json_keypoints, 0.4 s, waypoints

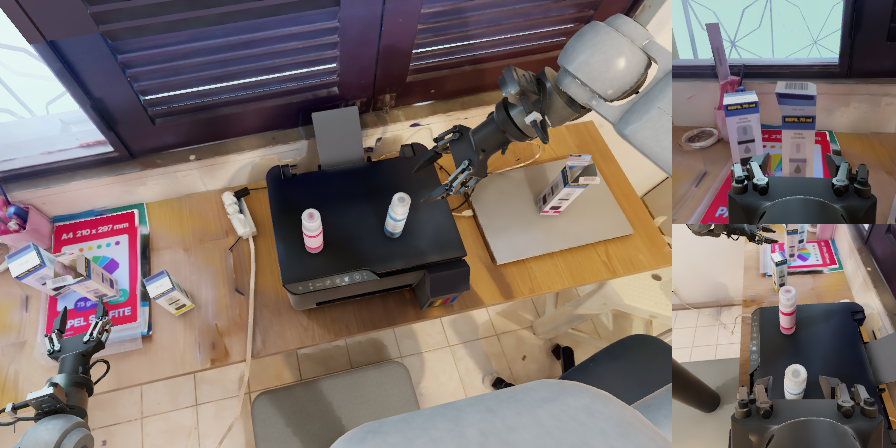R 449 -213 363, 4 58 -81, 100 -8 0, 60. L 455 465 132, 94 8 -32, 8 -100 0, 70. Camera 118 13 985, 42 -10 -90, -22 -97 0
{"right": {"points": [444.3, -282.7, 460.6, 409.6, -210.0, 363.2, 489.0, -216.1, 362.9]}, "left": {"points": [341.4, 455.2, 171.1, 458.3, 420.2, 132.1, 450.7, 509.9, 132.6]}}

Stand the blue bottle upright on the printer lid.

{"right": {"points": [443.7, -294.7, 485.5, 409.4, -222.0, 387.8, 489.6, -228.5, 387.9]}, "left": {"points": [315.6, 451.4, 181.5, 432.4, 416.3, 141.7, 424.5, 506.4, 141.9]}}
